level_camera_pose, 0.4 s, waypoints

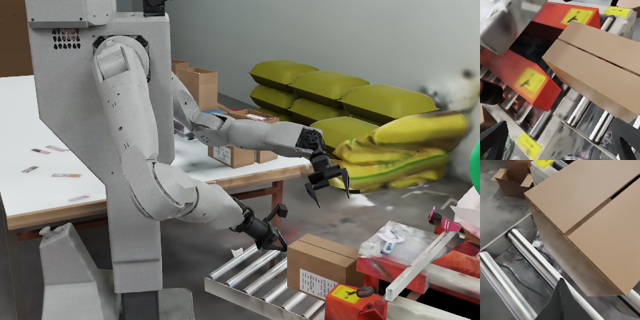R 132 834 1517, 76 64 12, 15 1 -99, 0. L 281 706 1587, 20 60 -78, -94 34 2, 89. Camera 839, 0 34 94, 100 0 0
R533709629576564512515501401000 L570676647520560422406534502089

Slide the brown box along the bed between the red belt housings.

R534709631576564511514500401000 L570676647520560422406534502090
